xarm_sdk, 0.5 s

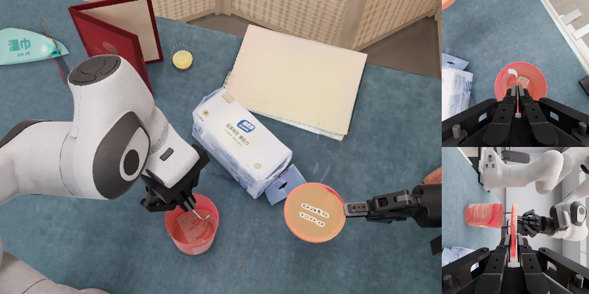R 285 -185 194, -27 96 -6, -1 6 100, 8. L 237 102 186, -18 -34 -92, -88 48 0, 2. Camera 21 -9 1005, 37 9 -92, 22 -97 0
right.set_servo_cartesian([284.9, -185.2, 193.9, 93.4, -0.4, -164.4])
right.set_gripper_position(85)
left.set_servo_cartesian([237.4, 102.0, 186.2, -179.8, -22.9, -118.8])
left.set_gripper_position(20)

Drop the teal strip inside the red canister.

right.set_gripper_position(2)
left.set_servo_cartesian([229.8, 100.7, 183.2, -179.7, -21.9, -119.4])
left.set_gripper_position(2)
